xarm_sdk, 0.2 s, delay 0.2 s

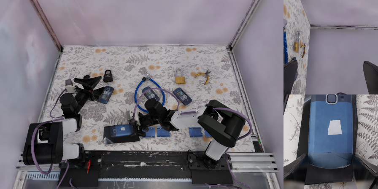R 148 66 57, -12 88 -46, 98 17 6, 57. L 332 218 188, 91 -42 -2, 2 0 100, 84. Camera -176 -5 950, 50 2 -86, 1 -100 -2
right.set_servo_cartesian([148.2, 66.2, 57.5, 172.8, -62.3, 106.1])
right.set_gripper_position(568)
left.set_servo_cartesian([331.8, 217.5, 188.2, 91.0, 0.5, 65.4])
left.set_gripper_position(844)

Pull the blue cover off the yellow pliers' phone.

right.set_servo_cartesian([218.2, 29.2, 117.7, 121.5, -53.4, 142.5])
right.set_gripper_position(152)
left.set_servo_cartesian([331.8, 217.5, 188.3, 91.1, 0.5, 65.5])
left.set_gripper_position(850)
